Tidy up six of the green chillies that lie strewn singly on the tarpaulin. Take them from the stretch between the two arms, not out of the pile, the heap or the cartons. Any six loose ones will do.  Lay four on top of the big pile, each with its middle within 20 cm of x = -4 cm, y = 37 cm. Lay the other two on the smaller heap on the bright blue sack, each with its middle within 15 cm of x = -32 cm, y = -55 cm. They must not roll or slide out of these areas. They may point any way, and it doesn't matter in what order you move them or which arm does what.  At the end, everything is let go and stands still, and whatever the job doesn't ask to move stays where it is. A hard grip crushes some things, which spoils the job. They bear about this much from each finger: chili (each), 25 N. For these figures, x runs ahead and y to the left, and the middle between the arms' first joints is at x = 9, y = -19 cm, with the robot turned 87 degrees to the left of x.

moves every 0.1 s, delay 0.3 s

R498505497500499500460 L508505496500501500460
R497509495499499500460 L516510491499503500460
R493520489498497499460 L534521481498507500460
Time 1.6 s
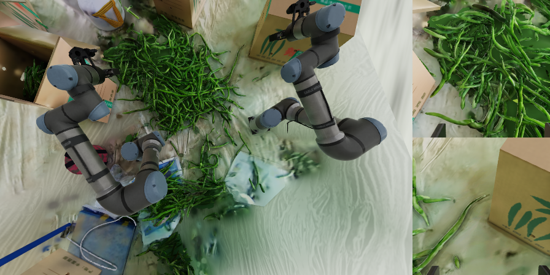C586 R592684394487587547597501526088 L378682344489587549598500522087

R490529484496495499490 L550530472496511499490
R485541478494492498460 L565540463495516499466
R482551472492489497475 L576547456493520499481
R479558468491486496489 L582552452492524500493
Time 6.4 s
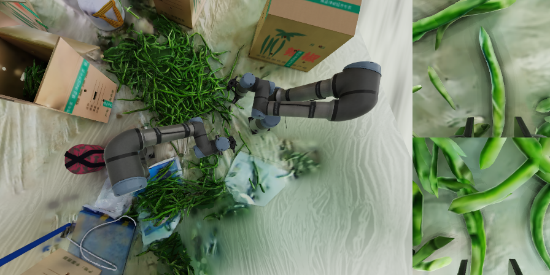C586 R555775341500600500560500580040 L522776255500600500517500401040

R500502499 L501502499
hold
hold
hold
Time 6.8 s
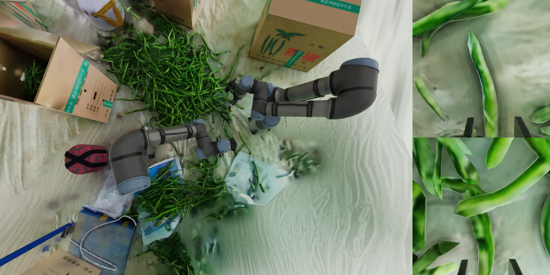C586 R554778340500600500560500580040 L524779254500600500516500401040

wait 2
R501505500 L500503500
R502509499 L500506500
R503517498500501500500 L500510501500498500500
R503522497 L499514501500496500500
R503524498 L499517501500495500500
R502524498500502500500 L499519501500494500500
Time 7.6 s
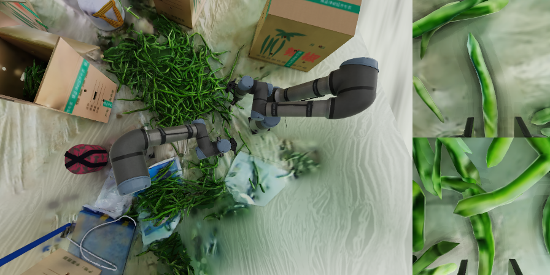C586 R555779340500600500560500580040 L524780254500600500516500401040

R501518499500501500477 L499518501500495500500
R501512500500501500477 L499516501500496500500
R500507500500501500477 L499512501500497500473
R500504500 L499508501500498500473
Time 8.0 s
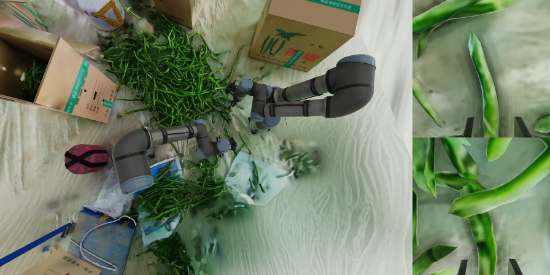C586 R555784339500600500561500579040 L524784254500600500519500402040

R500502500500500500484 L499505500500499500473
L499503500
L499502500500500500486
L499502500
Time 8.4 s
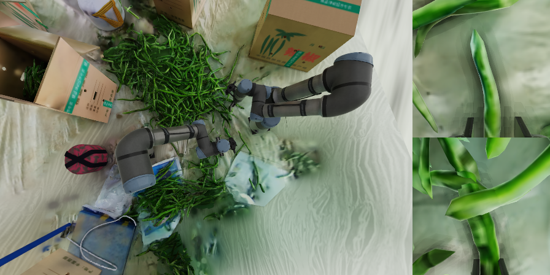C586 R555786339500600500562500579018 L524787254500600500522500402033

R506499496
R511497492
R518492488 L499495500
R522487486 L499489500
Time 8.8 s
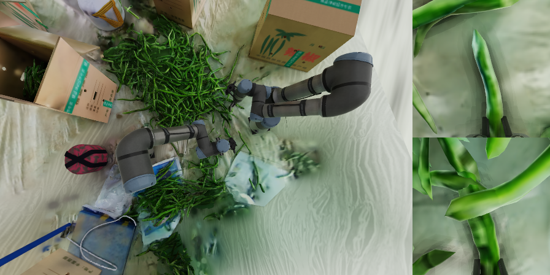C586 R555787339499600500562500579018 L524787254500600500522500402013

R518473488 L499472500
R514460491 L500456500
R509452495 L501447501
R504447497 L501444501
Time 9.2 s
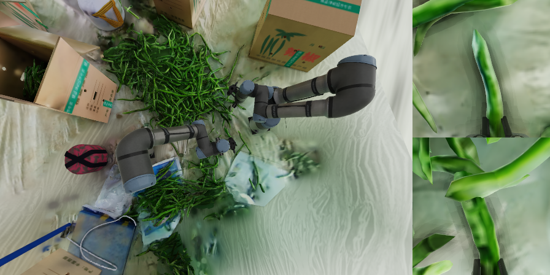C586 R559785337500600500561500579018 L523787254500600500522500402013

R502456499 L501453501
R501465499 L501463500
R501477500 L501475500
R500486500 L501485500
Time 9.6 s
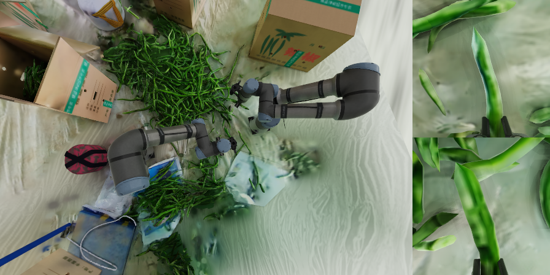C586 R561775335500600500561500579018 L523776254500600500522500402013

R500492500 L501491500
R499495500 L501494500
R499497500 L501495500
R499497500 L501496500
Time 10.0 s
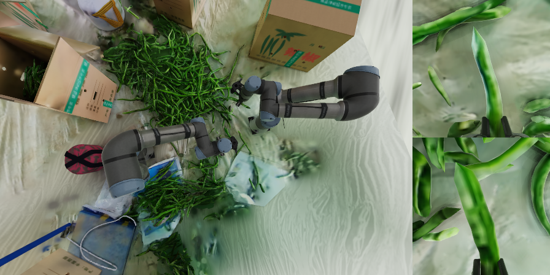C586 R562769335500600500561500579018 L523770254500600500522500402013

R499498500 L501496500
L501498500
hold
hold
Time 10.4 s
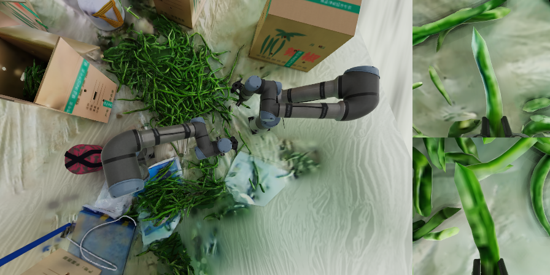C586 R562768335500600500561500579018 L523769254500600500522500402013

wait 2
R491500503500501499500 L492500494500501500500
R481499506 L484499488500503500500
R459497514500504500500 L466497474500507500500
R440495521500505500500 L451495462500511500500
R421494527500507500500 L435493451500517500500
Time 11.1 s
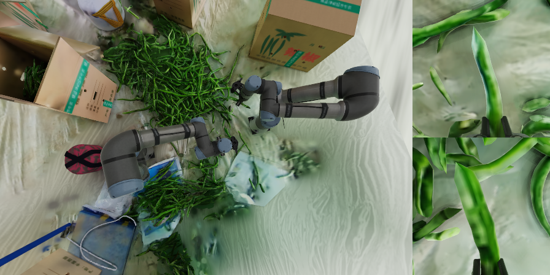C586 R561768335500600500562500579018 L523768254500600500522500402013

R408494532500509500500 L424492442500522500500
R399494535500511500500 L417491437500526500500
R394494537500512500500 L414491435500530500500
R392494537500514500500 L412492434500533500500
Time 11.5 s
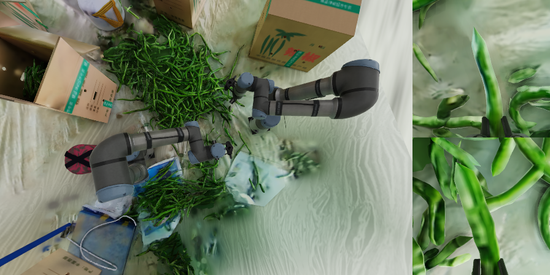C586 R548766339500600500564500576018 L513767246500600500514500401013

R391494538500514500500 L411492433500535500500
R391494538500515500500 L410492433500536501500
R391494538500516500500 L409492432500538501500
R391494537500516500500 L409492433500539501500
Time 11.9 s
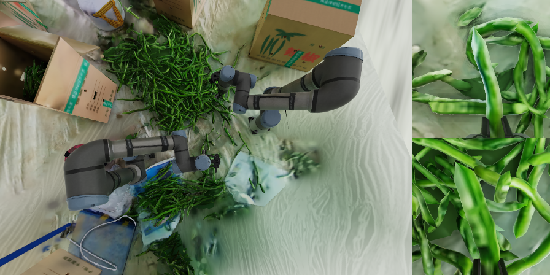C586 R524764348500600500572500570018 L493765230500600500490500401013

R392494537500516500500 L409492433500539500500
R392494537500516500500 L409492433500540500500
R392494537500516500500 L409492433500539500500
R392494537500516499500 L409492433500539500500
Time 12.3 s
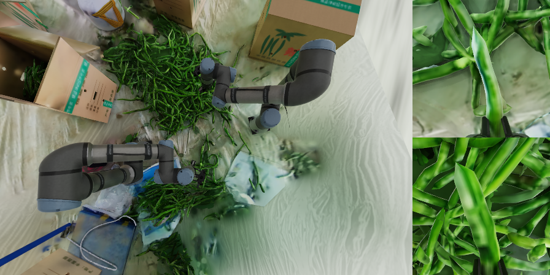C586 R501762355500600500579500561018 L475762216500600500464500407013

R392494538500516499500 L409492434500538500500
R392494538500515499500 L409491434500537501500
R392494538500515500500 L409491434500535501500
R393494538500514500500 L409493434500533501500
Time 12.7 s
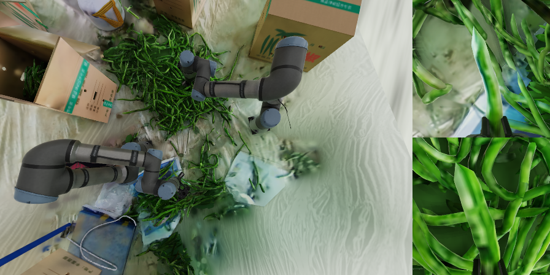C586 R471760365500600500587500549018 L451760197500600500432500426013

R393495537500513500500 L409495434500531500500
R396504536500511500500 L416510439500527500500
R399513535500510500500 L422524443500524500500
R418534529500507499500 L440547456500517500500
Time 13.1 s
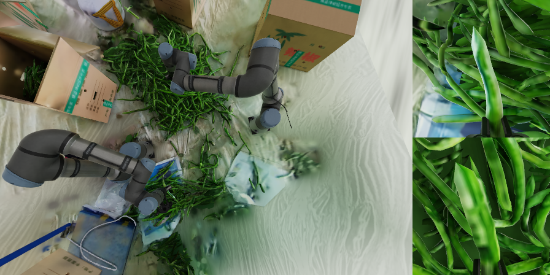C586 R445758374500600500593500538018 L429758181500600500414500450013

R435552523500505499500 L454565468500511500500
R458558516500503499500 L471566480500506500500
R476557510 L482562489500503500500
R488543506 L490544495
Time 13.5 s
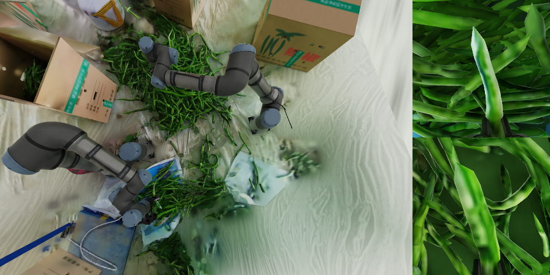C586 R421760382500600500595500530018 L411762167500600500405500468013

R494529503 L495528499
R498517502 L497516500
R499510501 L498508501
R500506501 L499505501
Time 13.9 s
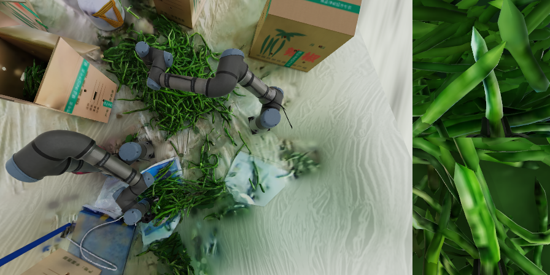C586 R413773385500600500596500528018 L406776163500600500404500472013

R501505501 L499503501
R501503501 L499502501
R501502501
hold
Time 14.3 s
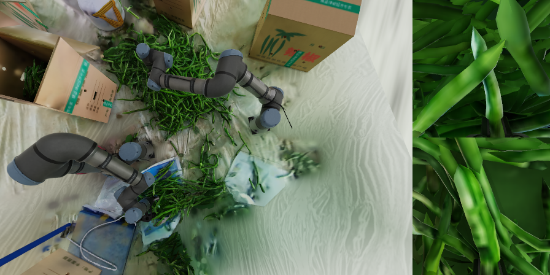C586 R412775385500600500596500528018 L405779163500600500404500472013

hold
hold
hold
hold
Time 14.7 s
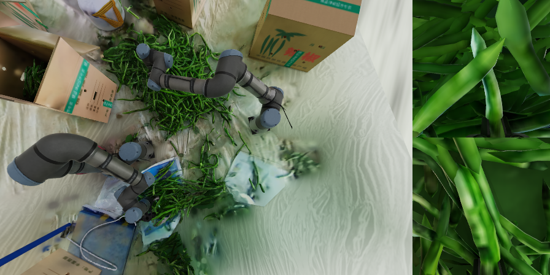C586 R413776385501600500596499528018 L405780163500600500404500472013

R500499500500500500523 L501499500500500500527
R500498500500500500523 L501498500500500500527
R500488500500500500523 L501492499500500500527
R500479500500500500523 L501485499500500500527
R509461497500499501516 L502470501500501500514
R518444494 L503456503
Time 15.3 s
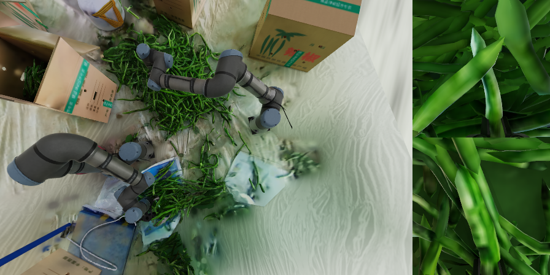C586 R413776385501600500596499528021 L405780163500600500404500472019

R543445487500496501500 L510448511
R566452481500493501500 L517443518500503500500
R585467475500490500500 L529451532500504500500
R598481471500488501500 L538460543500506500500
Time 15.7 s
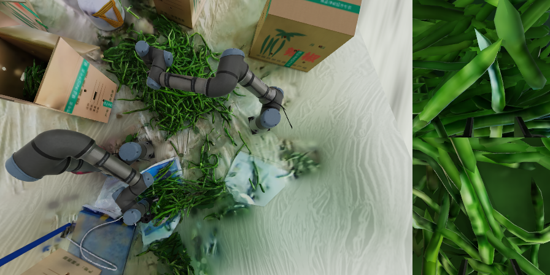C586 R415769385501600500596499529040 L406774164500600500404500472040

R606492469500486501500 L548475553500508500500
R610499468500485501500 L554487560500509500500
R611503467500484500500 L558497565500510500500
R612505467500483500500 L559504568500511500500
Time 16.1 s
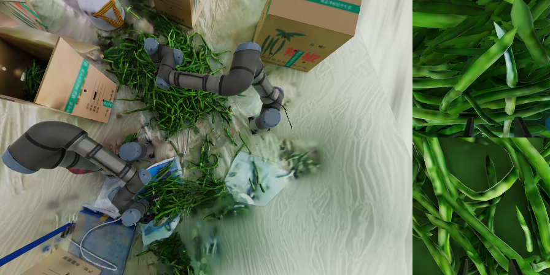C586 R433760380501600500594499535040 L412762170500600500403500475040

R612505467500482500500 L560508569500511500500
R612506467500482500500 L560510569500512500500
R612506467500481501500 L560510570500512500500
R612506467500481501500 L561510570500512500500
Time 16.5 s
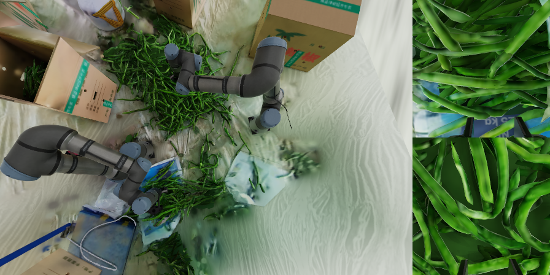C586 R459760372501600500588499547040 L425760185500600500401500483040

R611506467500481501500 L561511570500512500500
R611507467500482501500 L562511570500512500500
R611507467500482500500 L562511570500511500500
R611507468500483500500 L562511570500511500500
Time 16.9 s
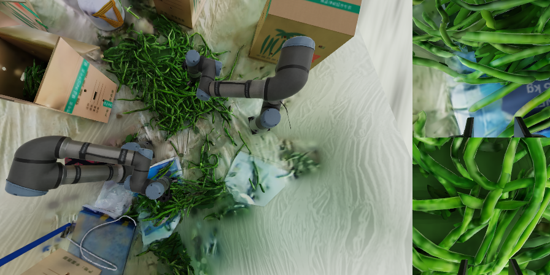C586 R486762364501600500580499560040 L440762201500600500400500493040

R611507468500484500500 L562510570500510500500
R611507468500485500500 L562511571500509500500
R608507469500487500500 L559510566500508500500
R605508470500489500500 L555510562500506500500
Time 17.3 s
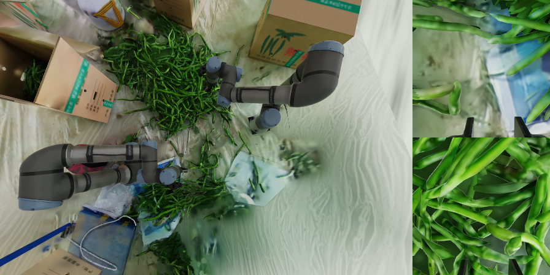C586 R513763357500600500570500571040 L455764217500600500400500503040

R588507474500492501500 L545508551500504500500
R572506479500495501500 L536506542
R548505486 L525504528
R529503491 L515503518
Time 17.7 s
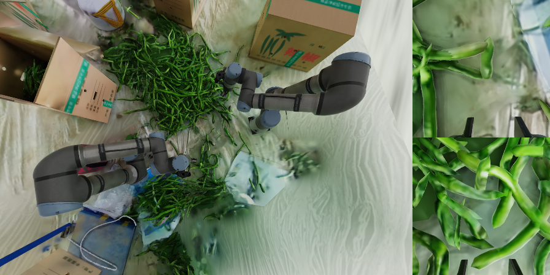C586 R539764349501600500562500579040 L469767233499600500400499510040

R515502495 L509502510
R507501497 L505501505
R503501498 L503500503
L502500502
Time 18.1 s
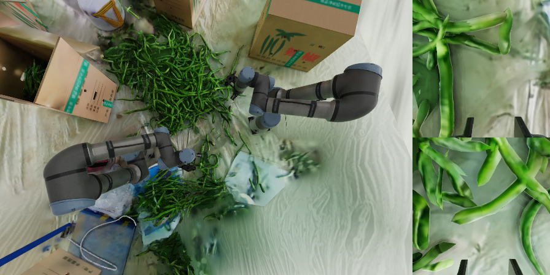C586 R553765345500600500559500581040 L476768241499600500401499511040

hold
hold
hold
hold
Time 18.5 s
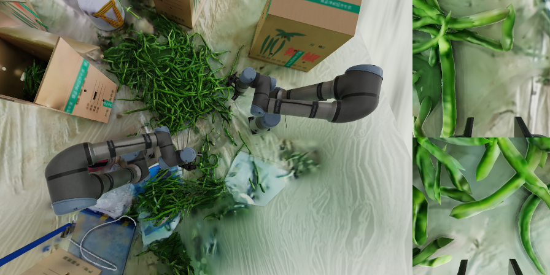C586 R554766345500600500559500581040 L476768242499600500401499511040

hold
R503506508 L507506496
R507512515 L516512493
R514525530500498500500 L531524487
R521537541500497499500 L545535483
R520541540500496499500 L543539483
R518542535500497499500 L538541485
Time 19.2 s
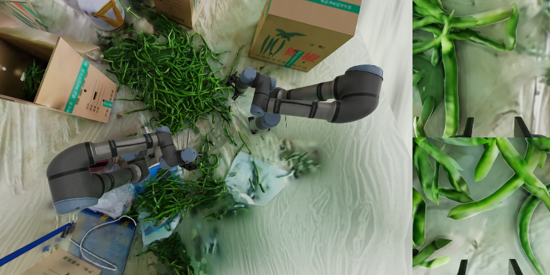C586 R555767346499600500559500581040 L478769241499600500401499511040

R513531524 L525531489
R509521514 L515521493
R506512508 L508512496
R503506504 L504506498
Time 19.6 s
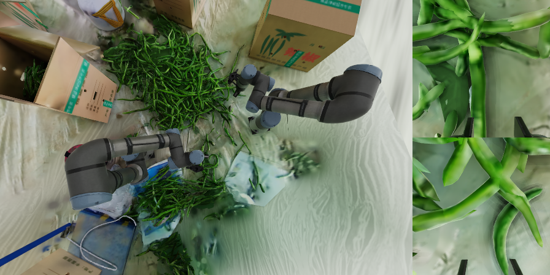C586 R559776355500600500557500582040 L488778238499600500401499511040

R502503502 L502503499
R501501501
hold
hold
